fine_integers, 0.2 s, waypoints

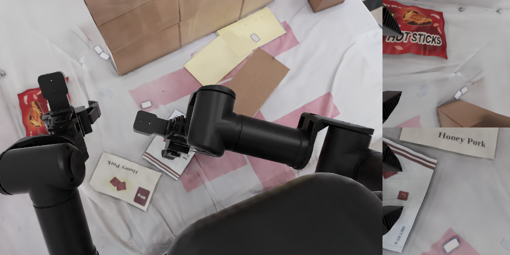R 345 7 41, 18 25 -95, 79 -61 -1, 50. L 504 191 164, 59 2 -81, -15 -98 -13, 79. Camera 152 29 976, 21 -10 -97, -44 -90 0
34529,689,4140,-26664,-13019,-4115,4953,50370,19100,16362,-28997,2786,-9379,7907

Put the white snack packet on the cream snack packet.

34719,-374,3354,-27196,-12741,-3602,4890,50371,19119,16367,-28996,2767,-9387,7860
